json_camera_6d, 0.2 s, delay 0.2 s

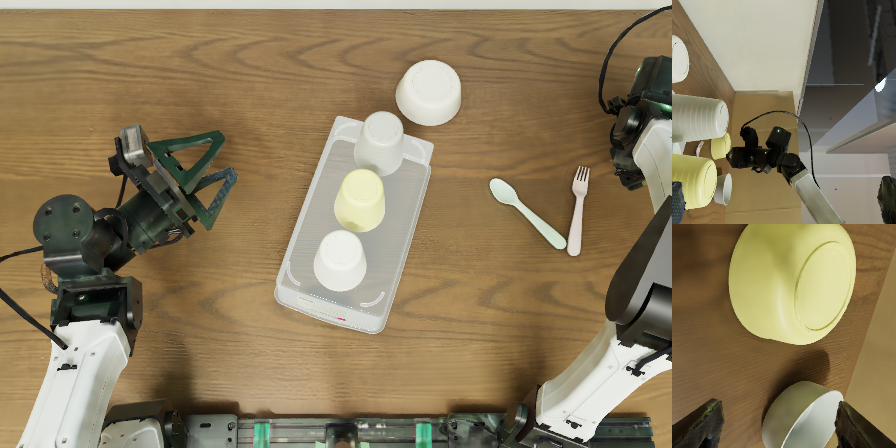R 509 -88 865, 65 16 74, 74 -36 -57, 53. L -136 -76 668, 74 -63 23, 1 -34 -94, 92. Camera 889, 1 -32 -95
{"right": {"position": [0.509, -0.088, 0.865], "rotation": [-0.177, -0.919, 0.352, 0.740, -0.360, -0.569], "gripper": 0.053}, "left": {"position": [-0.136, -0.076, 0.668], "rotation": [-0.673, -0.697, 0.247, 0.008, -0.341, -0.940], "gripper": 0.092}}

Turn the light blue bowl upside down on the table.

{"right": {"position": [0.536, -0.052, 0.841], "rotation": [0.067, -0.956, 0.285, 0.902, -0.065, -0.428], "gripper": 0.036}, "left": {"position": [-0.136, -0.076, 0.668], "rotation": [-0.674, -0.697, 0.247, 0.009, -0.341, -0.940], "gripper": 0.093}}
